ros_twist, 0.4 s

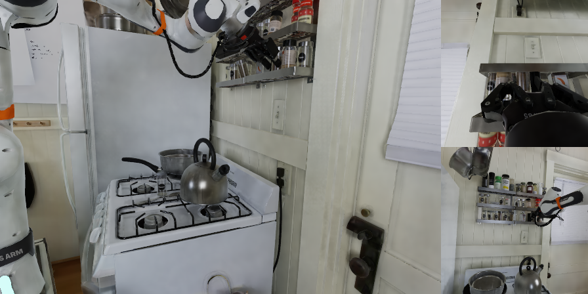R 747 -116 526, 78 -21 -59, 27 96 1, 52. Camera 67 -654 390, 63 75 -18, 77 -64 2

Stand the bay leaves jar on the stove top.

twist: {linear: {x: -0.001, y: 0.000, z: 0.001}, angular: {x: 0.00, y: 0.00, z: 0.00}}
gripper: {position: 0.053}
